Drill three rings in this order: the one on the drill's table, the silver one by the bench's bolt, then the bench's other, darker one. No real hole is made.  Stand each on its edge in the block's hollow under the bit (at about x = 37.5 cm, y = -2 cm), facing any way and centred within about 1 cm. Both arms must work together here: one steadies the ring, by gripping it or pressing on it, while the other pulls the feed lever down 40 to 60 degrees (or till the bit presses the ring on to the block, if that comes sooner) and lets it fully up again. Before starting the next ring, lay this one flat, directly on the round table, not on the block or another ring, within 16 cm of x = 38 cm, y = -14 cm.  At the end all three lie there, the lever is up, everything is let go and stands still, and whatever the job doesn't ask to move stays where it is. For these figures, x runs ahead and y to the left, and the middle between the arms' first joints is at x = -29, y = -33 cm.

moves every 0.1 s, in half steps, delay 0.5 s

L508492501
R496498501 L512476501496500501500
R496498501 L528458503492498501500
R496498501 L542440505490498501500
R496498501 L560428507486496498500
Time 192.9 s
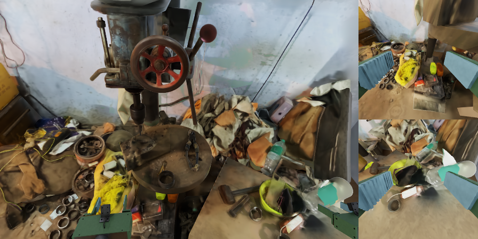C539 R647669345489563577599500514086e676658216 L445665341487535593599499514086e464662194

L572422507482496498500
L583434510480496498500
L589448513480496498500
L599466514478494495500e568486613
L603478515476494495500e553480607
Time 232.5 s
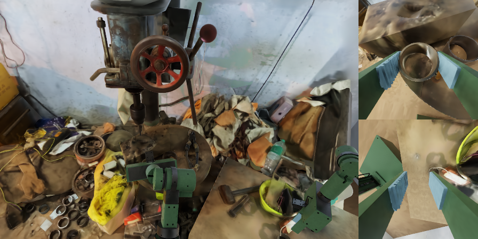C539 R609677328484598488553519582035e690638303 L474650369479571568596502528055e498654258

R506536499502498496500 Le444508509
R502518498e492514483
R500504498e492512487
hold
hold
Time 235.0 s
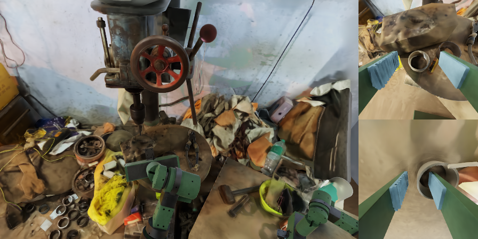C539 R616723327501600500546500589034e688650286 L476640364479571568596500530068e479655266

R500500500500500500495
R500500500500500500495
hold
hold
hold
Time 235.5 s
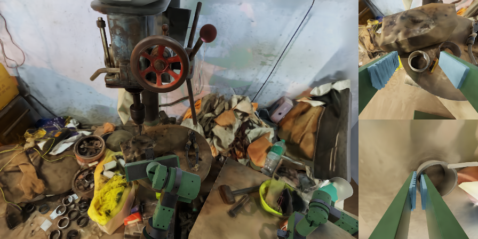C539 R616723327501600500546500589007e688650286 L476640364479571568596500530068e479655266

hold
R502494496 L504496497500508504500
R503486492 L509494491501516510500
R506472485 L516488484503534521500
R509460479 L523484477504548529500
R507448475498502502495 L528480471505560537506
R503440474496504501495 L533476466507568543506
R482432484487506506495 L533476464507570543506
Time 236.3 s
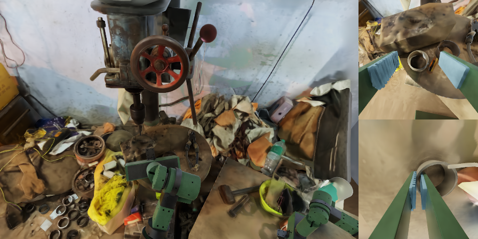C539 R616722326501600500546499589007e688650286 L477639364480570568597502526068e477655266

R461426491479508509495 L535476464507570543500
R435418502470514514495e433504540 L534476466507570543500
R418414508464516518495e416502546 L533474466507570543500
R410412511462518517495 L533474464509570543506
R410412511460518517495 L533474464509572543506
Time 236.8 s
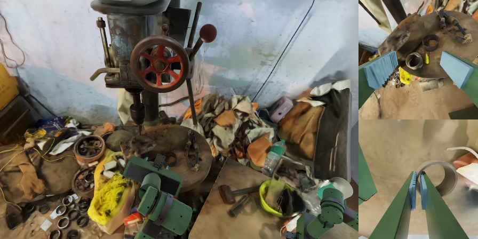C539 R617710320500600496548503588007e690649286 L484634356498563578591533475074e457656263

R410412511459518519495 L533476466513570542500
R410412513459518519495 L532476468517568540500
R410410511459518519495e435470548 L532480470524566537500
R410410511459518519495e444468545 L532480472530566532500
R414410513462516517495 L532486470535566529500
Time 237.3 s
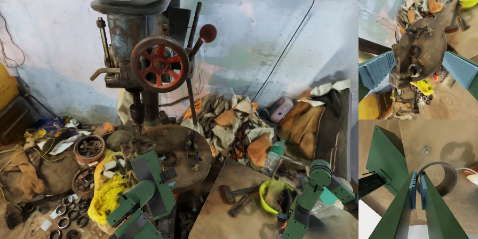C539 R599688321484593467557536574007e673648297 L494628347526562574537564433082e430646266

R410410511462516517495 L532486472537566527500
R410410511459518519495 L532488472537566529500
R410410513459518519495 L532488472537568529500
R412410513459518519495e446478513 L532486472535568527500
R412408511459518519495e449482508 L530484473535566527500
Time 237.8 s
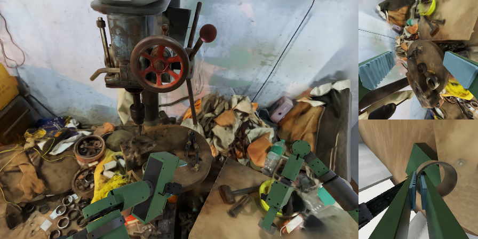C539 R575665324462570440559569543007e654643308 L504622338549559564469580449083e408630268

R414410511460518517495 L531486476537564527500e492448533
R412412511460518517495 L531486476535564525500e511470542
R422422510466514516495 L539496481528552520500
R434432510470512514495 L542504489522540515500
R455452506479510509495 L547520498513524510500
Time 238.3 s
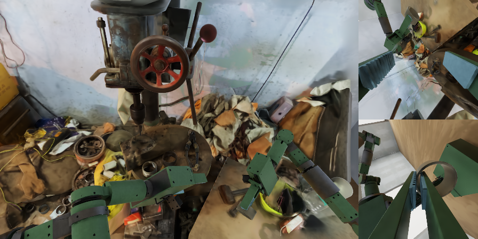C539 R552642327441536428550587503007e637638312 L513618329571555544434574512083e393612267

R471470502487506506495 L549530508505510505500e568570533
R488488500494502503495 L547534510e574588519
R496496500 L545532510
L529522508
L520514504e536542499
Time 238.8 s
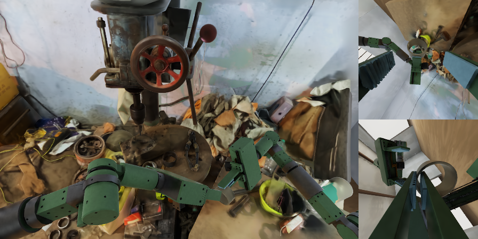C539 R532622331428505431536588469006e624635310 L523618325576560524440551561083e396605277

L508508501e529536496
L504502497
hold
hold
hold
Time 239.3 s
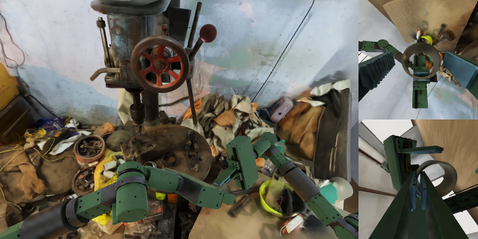C539 R530619331427500432534587464006e622635309 L533625327576561523441549564083e409618282

L493498505500500500486
L489498509500500500486
L493498505500500500460
L498500500500500500460e508510497
L500500498500500500460e508512497
L502500500498500500460
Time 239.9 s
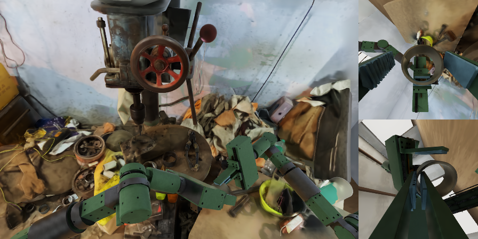C539 R530619331427500432534587464006e622635309 L533626327576561522441550564078e412622282

L500500500500500500460
hold
hold
hold
hold
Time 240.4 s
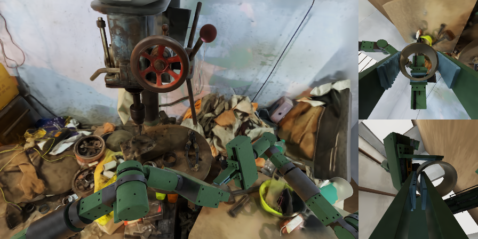C539 R530619331426500432533587464006e622635309 L532626328576561523441549564054e411623281

R500500500500500500527
R502500500500500500527
R511500509502500500515
R518500518 Le512516498
R531488528500504502500 L498500502e515518496
R540476535500506504500 L500500502
R542446533501514508511 L484502514501492504490
R541420529500522512511 L471502523503486508490
R535396523502530516516 L453504538506478515490
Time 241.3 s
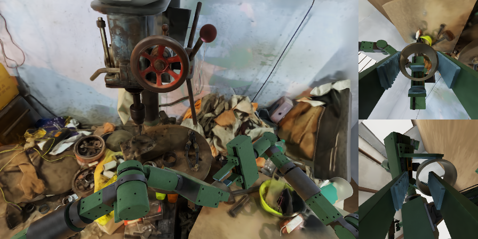C539 R531619332427500432534587464033e623635309 L532626328575562523441549564054e412623281

R532378518502534518512 L439504551508470517490e506504501
R520376521502534518511 L428504560509466521490e510506503
R507380523502532518508e477504487 L424504563509464521490
R486382529502532516505e463492493 L424504563509464521490
R469384534500530516500 L422506563509464523490
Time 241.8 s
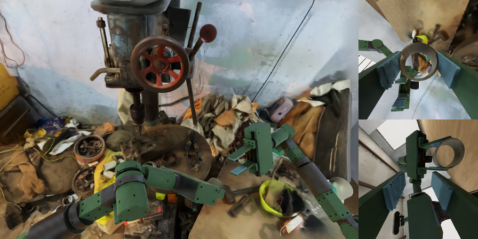C539 R541605340419495442522589461048e628637310 L528627332571564529434546560054e412624281

R461388537502530516500 L420508562509464521490
R457390539502530516500 L422512561508464519490e526520505
R453390538502528516500 L422518559508468519490e528526500
R453388536502528514500 L423524555506470517490
R460400533500526512500 L423526553504472515490
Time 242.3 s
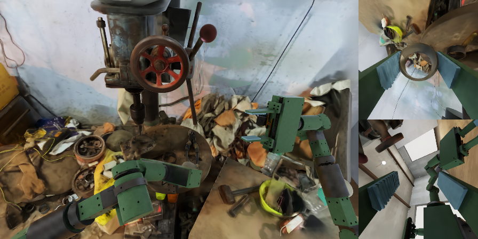C539 R542573347407481470495591458065e626638307 L508628348544572553411526538054e413623282

R464412528500522512500 L429524552504476513490
R475442519501514508500 L444520543503484510490e515520492
R485462510501508506500e504486515 L457514537501488506490e517522494
R493482507e518496516 L475510521500492502490
L484506512
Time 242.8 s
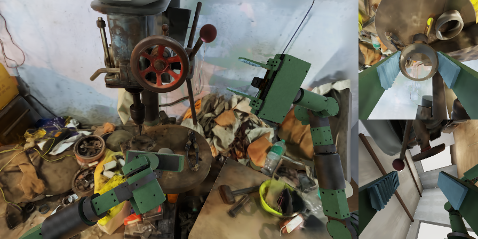C539 R530544358405468495472589464065e615631309 L488632364513572568401508511054e416624284

L493504505
L496502500
L498502498
L498504498
L498502498
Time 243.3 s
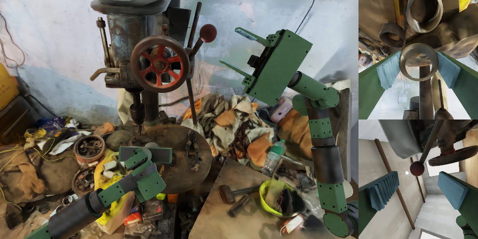C539 R526532362407462504463587467065e611626312 L477637374500571570400501500054e417626283

L496502498
hold
hold
hold
hold
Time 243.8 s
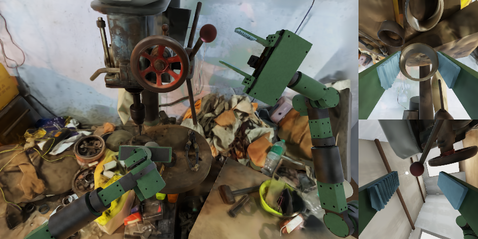C539 R526532362407462505463587467065e612626312 L476637374500571570400501499054e417626283

R496498500 L499500506
R490498501 L496500514
R480492501 L492498529
R469488502e499484512 L489498541
R461482503502500498494e496478516 L485498542
R455480504502502498494 L481500542
R459480503500502500495 L474502531
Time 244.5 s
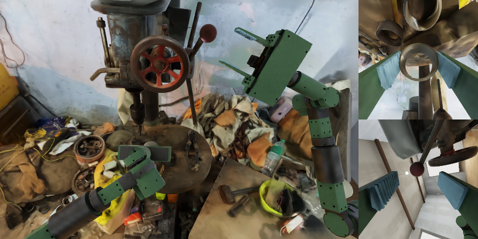C539 R525532362407462505463587467065e611625312 L476637375500572570400501499054e417626283

R464486501 L469506518
R476490501e502486512 L469508508
R486492500e510490513 L471508504
R496496501500500500471 L480510501
R500498500500500500471 L486510500
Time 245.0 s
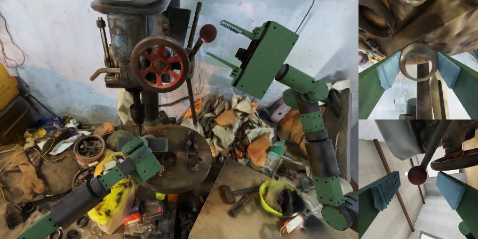C539 R516528363407463505463587468060e609621315 L472637385500572570400501499054e417623285

R498500500500500500486 L494512499
R498500500500500500493 L498514500
R500500500500500500493e513500508 L498510500
R500502500500500500493e515500510 L500506500
L500504500
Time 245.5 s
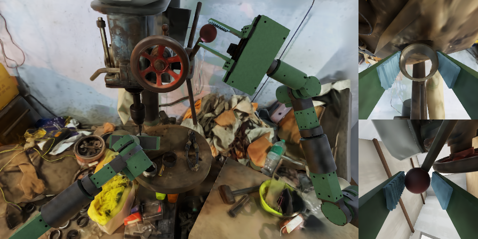C539 R512526363407463505463587468040e608618316 L466639387500571570400501499054e413623283

hold
hold
hold
R501504494504498500490 L500502500
R500510488510498501490 L500504500
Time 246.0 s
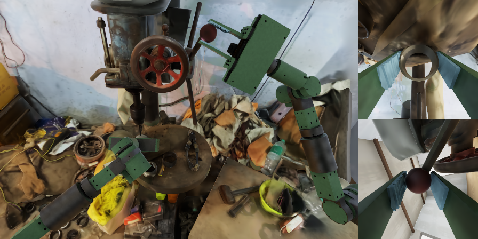C539 R512526363407463505463587468037e610618317 L465641387500571570400501499054e413624281

R501526478522500501490
R500542470530500500490
R501558464538500501490
R501570462544500500490
R500580468548500500490
R500586472552500501490
R500588480550500500490
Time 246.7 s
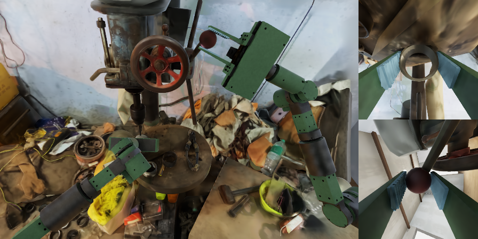C539 R512530360408462501463590477037e610621315 L465641387500571571400501499054e413624281

R501586490546500500490
R500572498540500501490
R500560502534500500490
R500542504522500501490
R500528504512502500490
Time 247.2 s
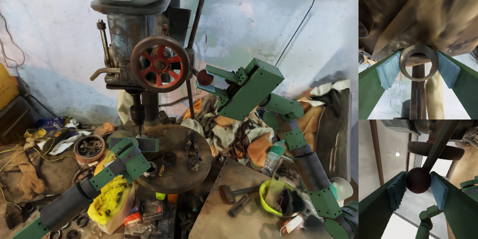C539 R512549351408465484462591517037e612629310 L465641387500571571400501499054e413624281

R500514502e513502506
R500504502e511500507
hold
hold
hold
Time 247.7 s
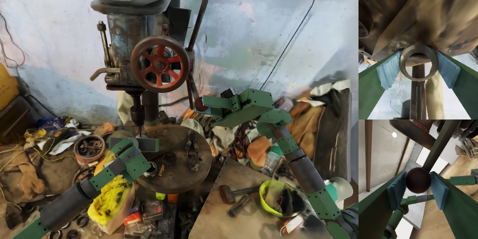C539 R512564350408471474462581544037e615631310 L465641387500571571400501499054e413624281

R500492500494500501490
R500482500488500500490
R500456500472500500490
R500432500460500499490
R499414508450498500490
R500406516446498499490
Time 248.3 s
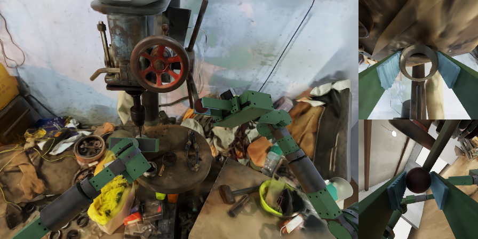C539 R512565350408471474462581545037e616631310 L465641387500571571400501499054e413624281

R500404528444500499490
R499406536444500499490
R499420540450500500490
R499434542456500499490
R500454530470500498529
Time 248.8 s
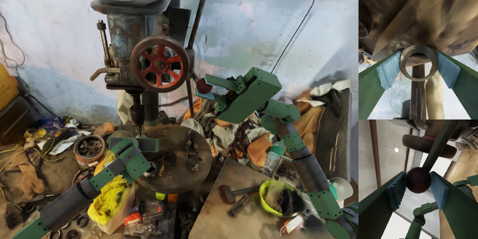C539 R512548351408464484462591516037e614629311 L465641387500571571400501499054e413624281

R500472520482500500529
R499488510492500501516
R500494502
hold
hold
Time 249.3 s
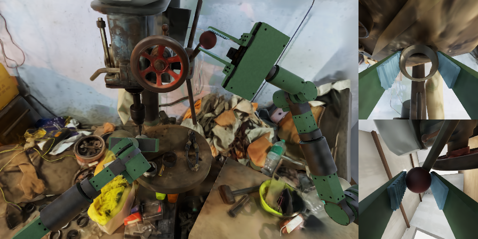C539 R512528362408462502463589472043e612620317 L465641387500571571400501499054e413624281

R508502499 L502498500
R516506498 L502496498
R531512498 L506488499
R545518498 L510484499
R557526495502504498500 L520482499
R565532492503506494500 L527480497
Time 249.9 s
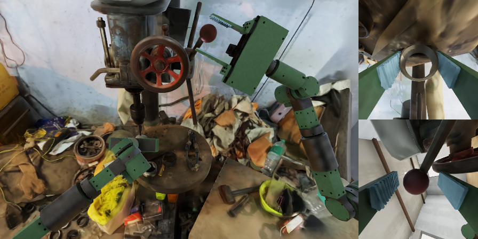C539 R511527363407463504463587467065e613618319 L465641387500571571400501499054e413624281

R568540486505510491500 L532482484
R567544480510514487500e550544484 L534482472
R565548476512518485500e551542480 L532484456502498498490
R564546472512520483500 L529486443503494494490
R556542475510518485500 L527492445501476478490
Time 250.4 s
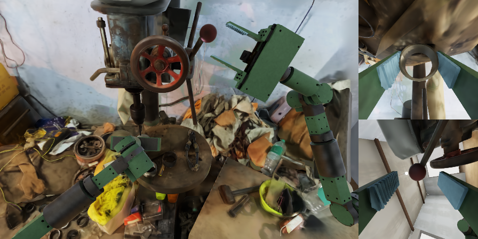C539 R522531362407463506463588469065e620624318 L467639386499572570400500499054e414623283

R549534480510514487500 L528492451502460464490
R532526486507510491500 L531496462504442448490
R521516493505506495500e511512489 L532498470506428434490
R508508497e499508492 L533502474507422430490
L535502476507420428490
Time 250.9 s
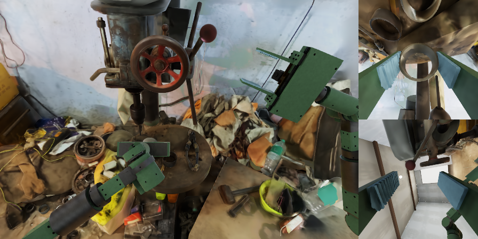C539 R539541356405474516471594482065e634634315 L476635376499571570400505493054e420627283

L535504478507420426490
L533504480507420424490
L528508485511420425490e630530462
L526512489513420427490e616520456
L523516493515420429490
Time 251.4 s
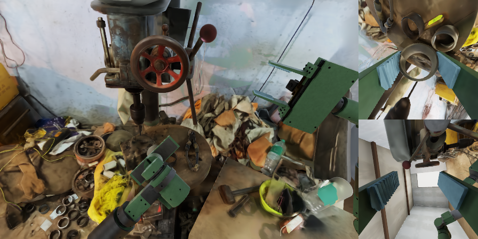C539 R546546354405479522476596488065e640637313 L483634367492569572440554441054e446644279

L523516497515420427490
L521518497515420427490e585498462
L523518497517420428490e566494470
L516524500516428437490
L514532500513436441490
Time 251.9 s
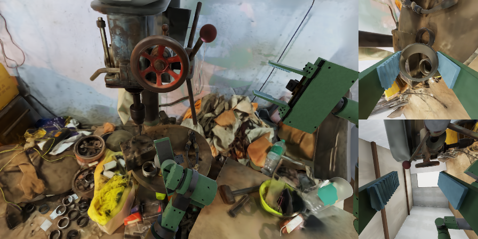C539 R546546354405479522476596488065e640637313 L490635364486569571539570440054e480653270

L508542503510450453490e518504472
L505550505508464465490e480516479
L497550506506478481490
L500546504503488488490
L500534502501494494490e454518496
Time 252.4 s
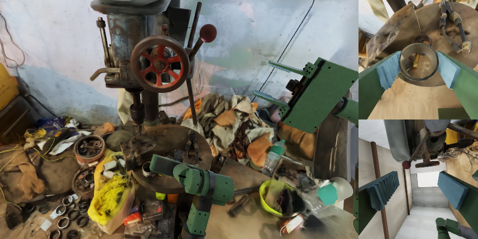C539 R546546354405479522476596488065e640637313 L495640364480570569597525502054e502652259

L500524500e435520508
L496514501
L498508500
Le468506510
Le468504510
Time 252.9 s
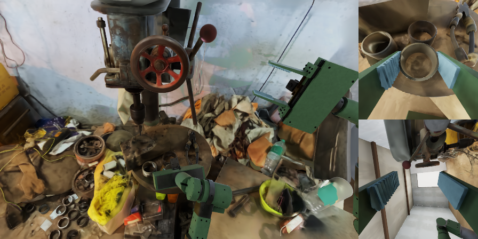C539 R546546354405479522476596488065e640637313 L496653365480571567596500528054e503654252

hold
hold
L500500500500498500514
L500500500500500500514
L500500500500500500509
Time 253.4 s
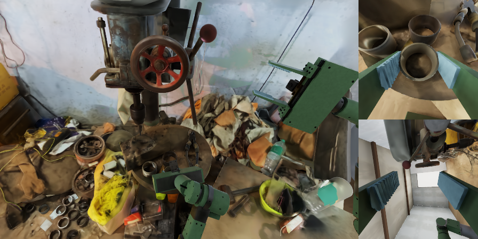C539 R546546354405479522476596488065e640637313 L495655365480570568596500529054e493657254

hold
hold
hold
L500492498
L500486496
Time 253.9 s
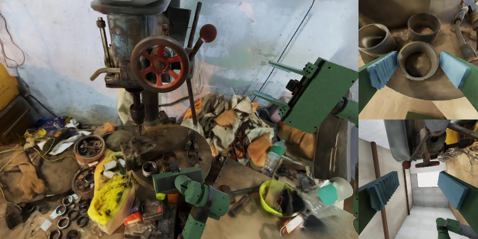C539 R546546354405479522476596488065e640637313 L496655365480571568596500529068e492657255

L503470490e468498526
L506454485e463494538
L505440474
L510432467
L512436465e495484538
L512442465e487484541
L505460474
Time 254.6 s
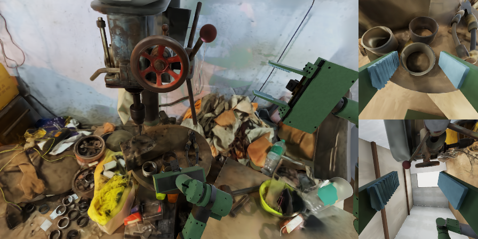C539 R546546354405479522476596488065e640637313 L496651363479571567596500529068e490657258

L504474484
L503488492
L502496498e491498507
Le487500506
hold
